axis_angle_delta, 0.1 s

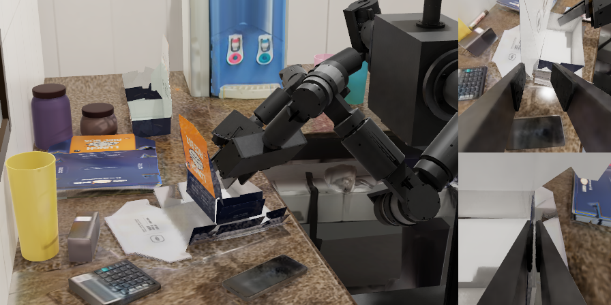R 546 41 80, 76 18 -63, 24 -97 0, 2. L 528 292 171, 31 -60 -73, -91 -42 -3, 30. Camera 801 1649 796, -18 -91 -38, -98 19 0

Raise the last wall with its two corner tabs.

right position: -0.4 -1.9 0.7; rotation: 0.02 0.00 1.00 0.9; gripper: 0.0
left position: -2.1 -1.3 -0.1; rotation: 0.31 0.29 0.91 15.0; gripper: 3.0
